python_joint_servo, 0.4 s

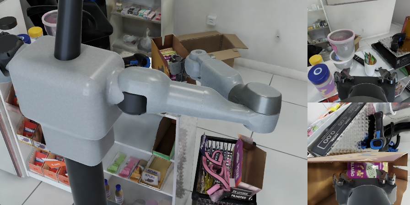R joints 18 11 -65 123 -9 -3 -29, 492 -136 152, 57 53 -63, 46 43 78, 83. L joints 134 -48 -113 -123 -52 34 49, 302 441 241, 76 -33 -57, -41 -91 -2, 89. Camera -754 -606 1094, 70 31 -64, 41 -91 0
right.servo_j([0.313, 0.186, -1.135, 2.144, -0.165, -0.058, -0.499])
right.gripper.move(0.083)
left.servo_j([2.339, -0.836, -1.974, -2.155, -0.910, 0.585, 0.860])
left.gripper.move(0.089)

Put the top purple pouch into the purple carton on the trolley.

right.servo_j([0.353, 0.142, -1.103, 2.174, -0.123, -0.041, -0.551])
right.gripper.move(0.053)
